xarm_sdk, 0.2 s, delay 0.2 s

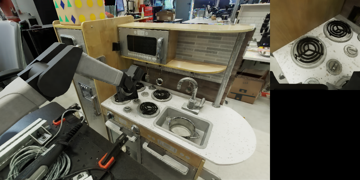R 606 93 138, 47 61 -64, 80 -59 2, 52. Camera 194 -328 580, 63 55 -54, 64 -77 -4
arm.set_servo_cartesian([605.9, 92.6, 138.3, 178.2, -50.4, 54.9])
arm.set_gripper_position(592)

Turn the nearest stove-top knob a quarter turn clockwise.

arm.set_servo_cartesian([599.0, 95.2, 125.5, 180.0, -50.1, 54.6])
arm.set_gripper_position(607)
